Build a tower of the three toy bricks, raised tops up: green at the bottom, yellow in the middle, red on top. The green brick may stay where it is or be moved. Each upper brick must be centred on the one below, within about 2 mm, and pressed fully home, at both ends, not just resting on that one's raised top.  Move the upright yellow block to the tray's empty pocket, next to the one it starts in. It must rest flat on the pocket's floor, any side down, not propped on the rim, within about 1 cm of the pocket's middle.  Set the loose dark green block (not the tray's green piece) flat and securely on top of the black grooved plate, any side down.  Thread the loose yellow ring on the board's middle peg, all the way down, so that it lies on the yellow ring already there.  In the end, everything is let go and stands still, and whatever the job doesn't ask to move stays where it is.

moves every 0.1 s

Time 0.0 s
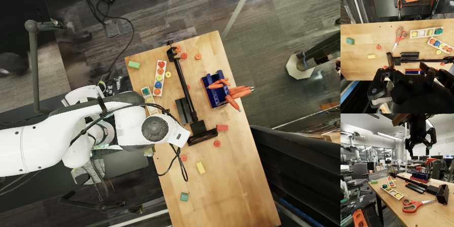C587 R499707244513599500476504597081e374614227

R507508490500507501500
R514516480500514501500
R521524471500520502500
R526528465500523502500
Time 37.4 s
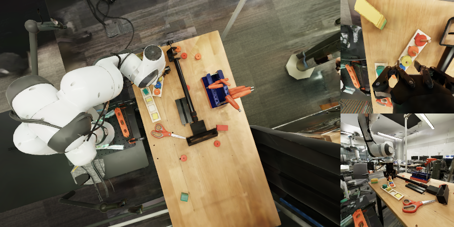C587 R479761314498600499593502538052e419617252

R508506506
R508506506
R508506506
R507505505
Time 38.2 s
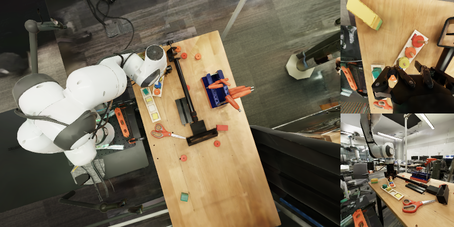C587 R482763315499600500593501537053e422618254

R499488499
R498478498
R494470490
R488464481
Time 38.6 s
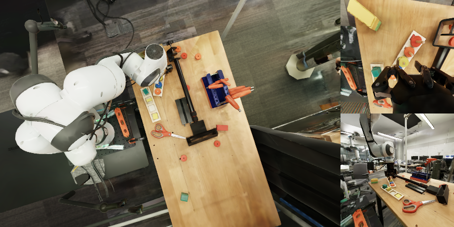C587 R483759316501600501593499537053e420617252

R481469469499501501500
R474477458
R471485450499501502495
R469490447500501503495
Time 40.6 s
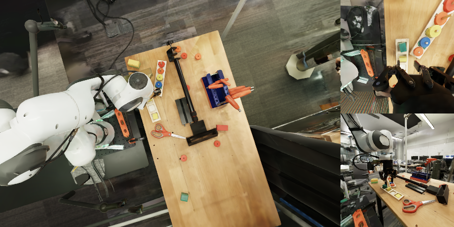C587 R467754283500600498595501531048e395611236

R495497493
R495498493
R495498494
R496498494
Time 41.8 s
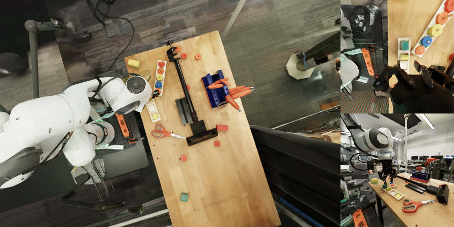C587 R466753281500600500595500533048e392611234

hold
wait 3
R501512501
R501522502
R501529502
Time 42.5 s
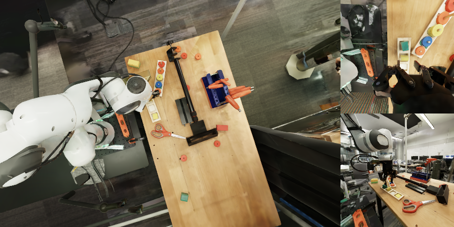C587 R466754282500600501595500533048e393611235

R500531501
R500527500
R500521500
R500512500
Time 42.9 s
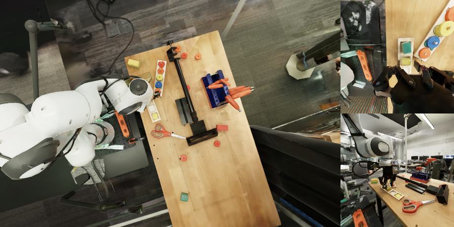C587 R466763282499600501595501532048e402611239

R501506500
R502502500
R502500500
R502500500499500498460
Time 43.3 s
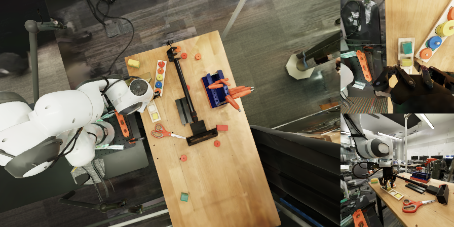C587 R466764282499600501595501532046e403612240

R502500500499500498460
R502500500499501499460
R501501500499501500464
R500501499499501500468
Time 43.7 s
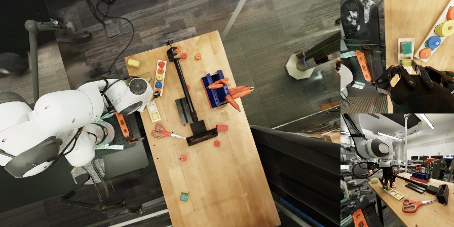C587 R466763282500600500595500532031e403612240

R500501499500500500468
R500501499500500500468
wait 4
R498491499
R497481498
R500474491
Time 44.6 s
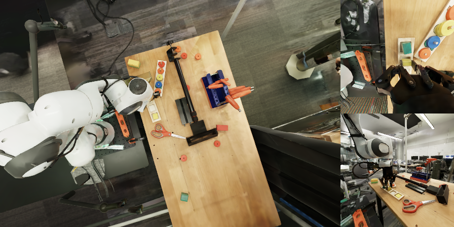C587 R466763282500600500595500532031e403611240

R503468483500498501490
R506472474500497501490
R506479470500496501490
R504486471500496501490
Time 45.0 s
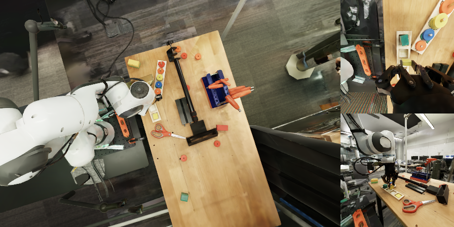C587 R470758277501600500595499532031e397611236

R499496477500496502490
R497502482500496502490
R496505487500496501490
R497506490500496501490
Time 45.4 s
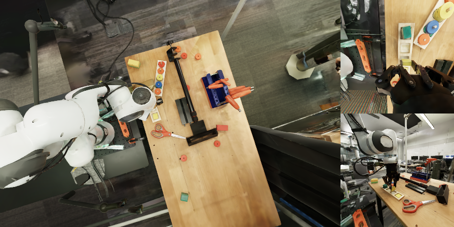C587 R470758271500600500594500533031e397611235

R498505493500496500490
R499506496501497500490
R499506497
R499507498
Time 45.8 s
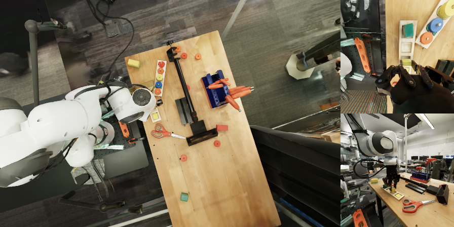C587 R470760270500600500594500534031e399611236

R499507498
R499505498
R499502498
R499500498
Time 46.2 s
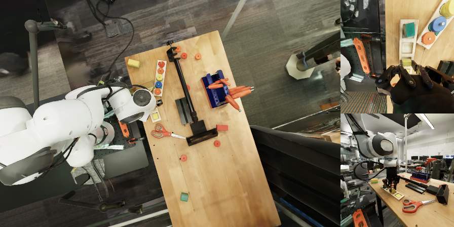C587 R470762270499600500594501534031e401611237

R500498498
R500498498
R500498498
R500498498
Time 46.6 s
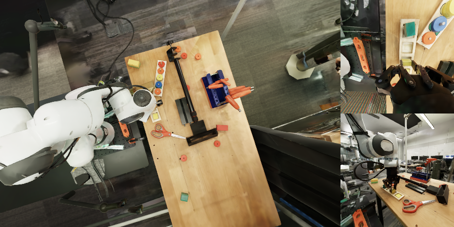C587 R470763270500600500594500535031e401611237

R499498499
R499498500
R498498501
R498498501
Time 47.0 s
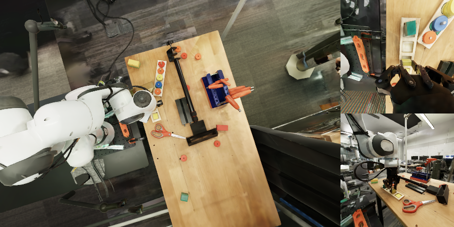C587 R470763270500600500593500536031e401611237

R498498501
R499498502
R499498502
hold
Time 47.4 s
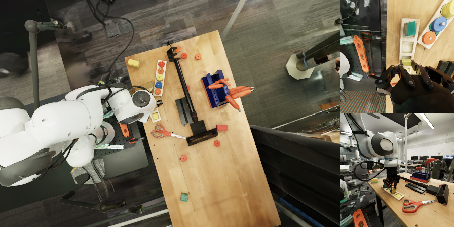C587 R470762270500600500593500536031e400611236

hold
hold
hold
hold
R502503501
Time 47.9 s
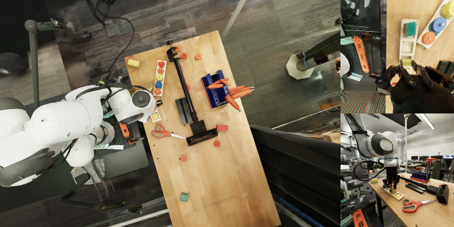C587 R470762270500600501593500536031e400611236

R504505502
R504508502
R504510502
R504509502
R505508502
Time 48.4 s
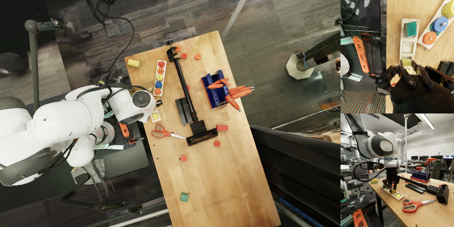C587 R469763270500600501593500536031e401611236

R505506502499500500523
R505505502499500500523
R506505502499500500523
R506505502499500500515
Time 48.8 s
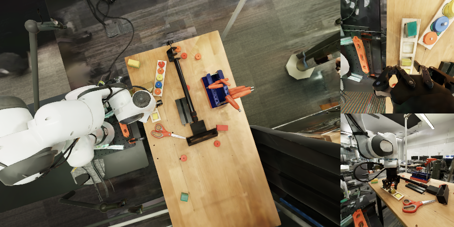C587 R470763270500600501593500536051e402611237

R506504502499500500507
R505503501
R503502500
hold
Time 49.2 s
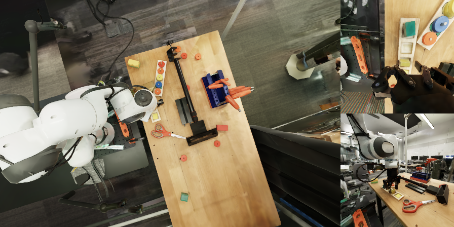C587 R471764271499600500593500536054e404611238

hold
hold
hold
hold
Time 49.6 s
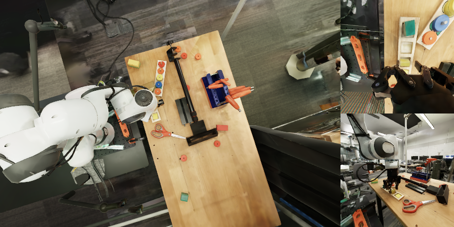C587 R471765270499600500593501536054e404611238

R501488496
R503478491
R507476477500496500500
R509477464500492501500
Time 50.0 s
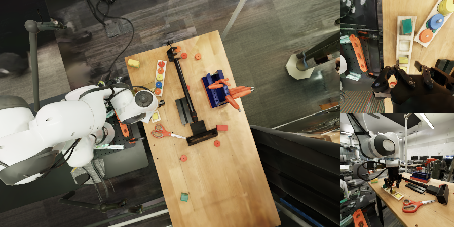C587 R473761268501600500593499536054e402611236

R510483454500489501500
R510489449500487502500
R508494448500486502500
R507496449500486503500
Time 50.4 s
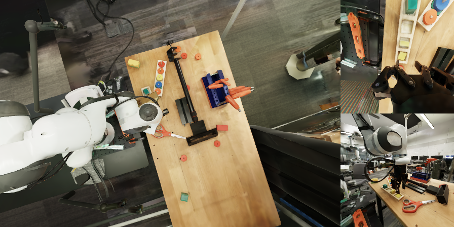C587 R479759255502600500589498545054e399611233

R507496450500486503500
R508496452500486502500
R510496452500486502500
R511496453500486502500
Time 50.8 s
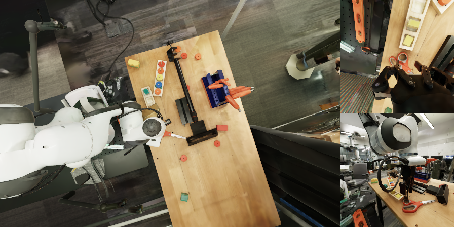C587 R482758242502600500585498553054e400611230

R512497453500485503500
R513498452500485503500
R513499452500485504500
R513500451500486504500
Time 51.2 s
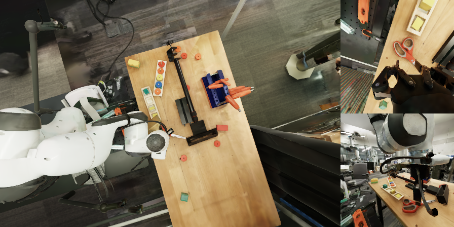C587 R488757227503600500577498564054e402611228

R513501451500486504500
R513501452500486504500
R513501453500486504500
R513501454501486504500
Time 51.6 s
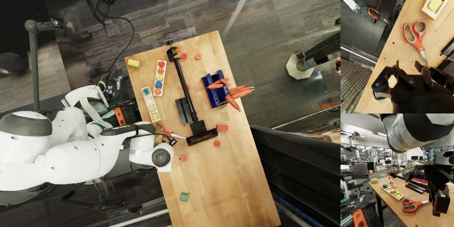C587 R493756212503600498569499573054e406612227

R514501455502486504500
R514501455502487504500
R515502455502487504500
R515502455502487503500
